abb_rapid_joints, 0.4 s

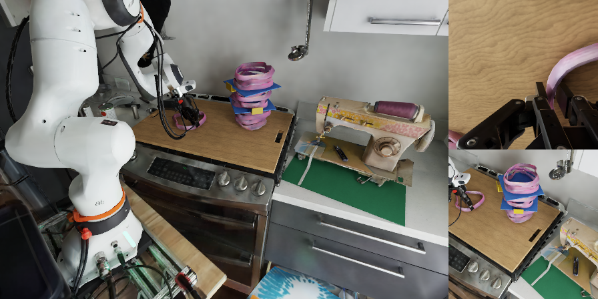R joints 41 27 -10 -118 -29 146 53, 547 265 84, 24 -26 -93, 0 96 -27, 20. Camera -78 -518 646, 59 56 -59, 68 -73 -2
MoveAbsJ [40.7,27.0,-10.2,-117.8,-29.2,145.9,53.4], vmax, fine, tool0;
g_MoveTo 19.9;

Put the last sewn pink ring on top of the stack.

MoveAbsJ [41.0,28.2,-10.7,-116.7,-29.5,146.0,54.6], vmax, fine, tool0;
g_MoveTo 0.0;
